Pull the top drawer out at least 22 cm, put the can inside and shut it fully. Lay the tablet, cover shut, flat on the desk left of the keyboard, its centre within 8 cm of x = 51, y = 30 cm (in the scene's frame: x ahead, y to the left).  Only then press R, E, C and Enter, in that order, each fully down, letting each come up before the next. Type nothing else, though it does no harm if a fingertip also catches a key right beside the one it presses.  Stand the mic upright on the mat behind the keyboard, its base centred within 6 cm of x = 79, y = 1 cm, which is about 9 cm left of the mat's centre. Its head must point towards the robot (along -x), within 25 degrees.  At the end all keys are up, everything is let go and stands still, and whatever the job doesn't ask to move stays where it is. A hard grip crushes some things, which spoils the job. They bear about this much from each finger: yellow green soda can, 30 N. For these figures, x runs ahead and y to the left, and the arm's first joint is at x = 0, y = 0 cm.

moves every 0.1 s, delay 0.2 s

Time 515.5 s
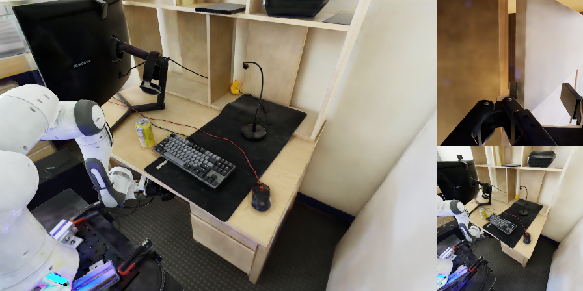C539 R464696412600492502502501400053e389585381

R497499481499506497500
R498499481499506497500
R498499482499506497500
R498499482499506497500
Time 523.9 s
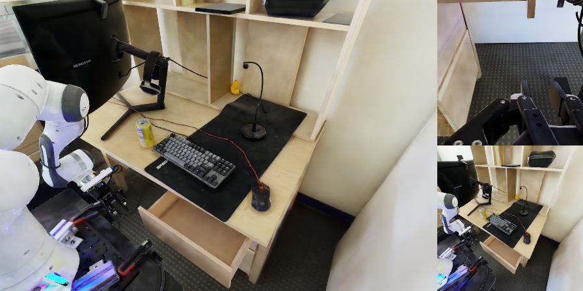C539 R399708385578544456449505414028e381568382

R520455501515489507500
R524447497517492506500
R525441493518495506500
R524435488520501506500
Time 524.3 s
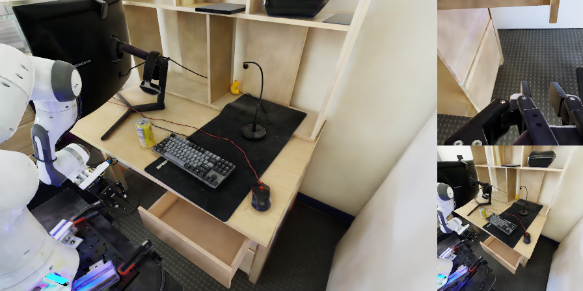C539 R402700390580553472459514410028e382552381

R523430484522505505500
R520428480523510505500
R518429477523514505500
R515431476522516505500
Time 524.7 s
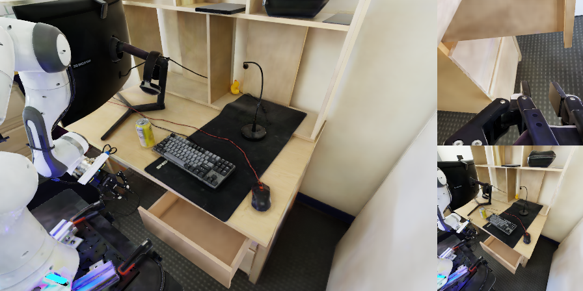C539 R410683390579559482459530414028e387531376

R514433476522518505500
R511437479521519505500
R507440481520521506500
R503444488520522508540
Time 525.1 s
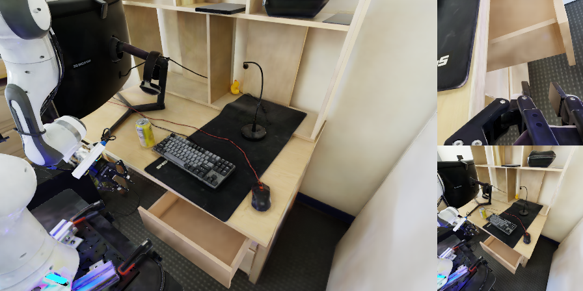C539 R416665387575564484446545429028e392511363

R500448493519522509540
R497452500518522510540
R495456506518522511540
R492462513517522512538
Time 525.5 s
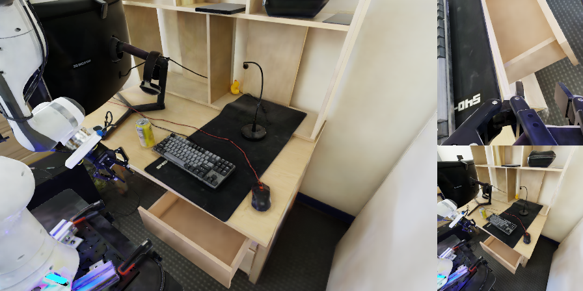C539 R419649386568571481432553450045e395497348

R490466518515522513529
R489469522514521514520
R489471527514520515511
R489472532514520515500
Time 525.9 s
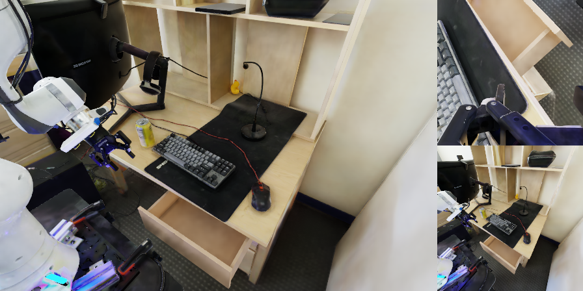C539 R418638390557579479418552476082e396490335

R489472534514520515500
R490472535514520515500
R490473536514519514500
R492475539514519514500
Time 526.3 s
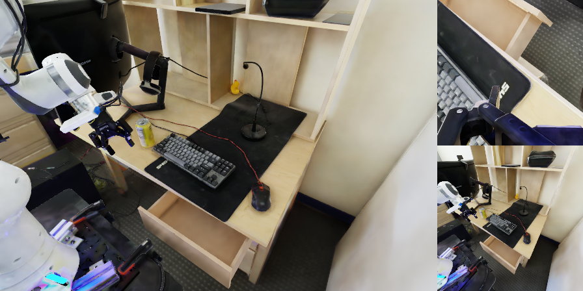C539 R416630398542588479410543502088e397487328

R493477542514519514500
R497482546513519514500
R501486550513518514500
R502492542510513512500
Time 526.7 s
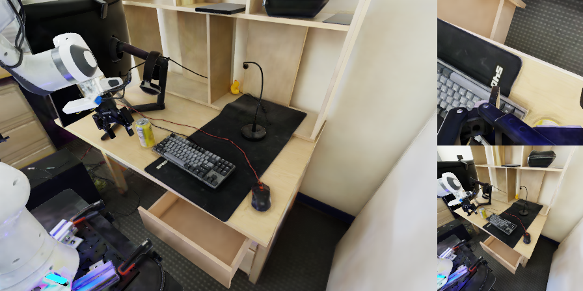C539 R414622408527595483408530526088e397486325

R504500544509511511500
R506507548508510510500
R507510550508510510500
R506510542506507508500
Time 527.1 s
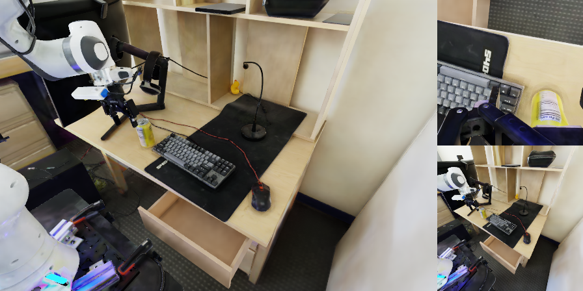C539 R415618419515598489411518542088e399487327

R506510539506506507500
R505509535506505507500
R504507533505504506500
R504506530505503506500
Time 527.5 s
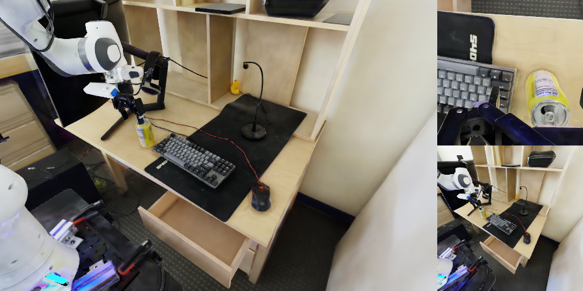C539 R418620428509599493414511550088e402489334

R503505527505503505500
R502505524504502505500
R501504521504502504500
R501504520504502504500
